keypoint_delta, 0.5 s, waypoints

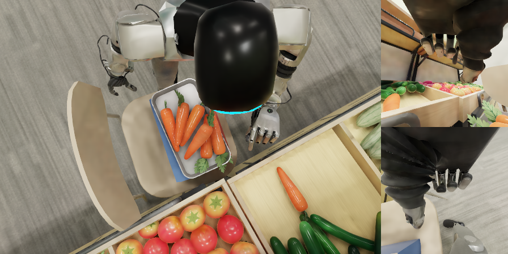R -233 1014 256, 57 78 -24, 82 -57 9, 72, tips -17 -65 142, -16 -158 135, 5 -90 98, 16 -93 90, 31 -98 80. L 170 824 47, -39 50 -78, -6 -85 -52, 42, tips -18 80 138, -17 135 134, -3 95 93, 11 100 86, 25 101 78. Camera 1159, 0 99 11, 100 0 0

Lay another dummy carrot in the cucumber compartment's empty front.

R500500500 L472476488439579592515557590t500500500i500500500
